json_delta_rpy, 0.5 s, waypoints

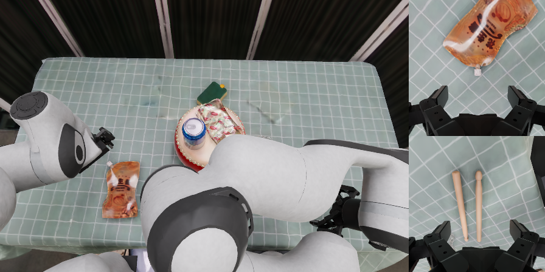R 193 -372 110, 23 35 -91, -85 53 -1, 85. L 350 285 112, 0 0 -100, -68 73 0, 85. Camera 123 -38 854, 36 -1 -93, 0 -100 1

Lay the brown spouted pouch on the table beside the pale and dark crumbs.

{"right": {"rotation": {"roll": 0.0, "pitch": 0.1, "yaw": -0.1}}, "left": {"position": {"x": 0.3, "y": -0.2, "z": 1.8}}}
